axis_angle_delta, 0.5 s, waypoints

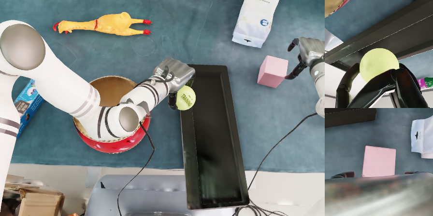R 530 -400 101, 23 47 -86, 97 -22 13, 88, tips -21 74 136, -30 150 143, -31 76 88, -43 82 70, -59 83 58. L 392 -62 149, -26 -43 -86, 85 -52 0, 65, tips 28 83 128, 48 138 141, 41 79 87, 54 83 72, 65 79 56. Camera -2 -6 863, 45 -1 -89, -1 -100 0

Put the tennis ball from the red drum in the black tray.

right position: 0.0 0.0 0.0; gripper: 9.3; thumb: 0.0 0.0 0.0; index: 0.0 0.0 0.0
left position: 0.6 -8.8 -5.3; rotation: 0.51 -0.43 0.74 0.2; gripper: 5.4; thumb: 0.0 -0.1 0.0
